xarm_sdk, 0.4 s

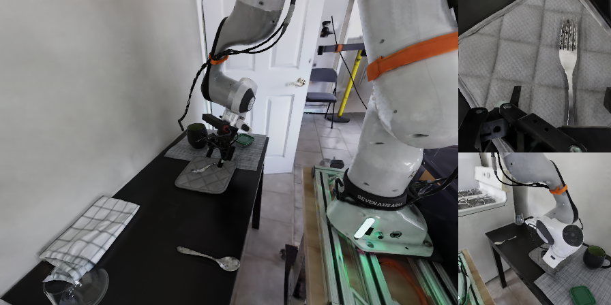R 481 -149 37, 33 44 -84, 79 -61 -1, 84. Camera 212 417 479, 28 -80 -54, -95 -30 -4
arm.set_servo_cartesian([481.1, -148.6, 37.2, -179.6, -33.3, 52.0])
arm.set_gripper_position(850)

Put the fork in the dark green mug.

arm.set_servo_cartesian([482.6, -152.6, 29.2, -179.2, -33.1, 51.1])
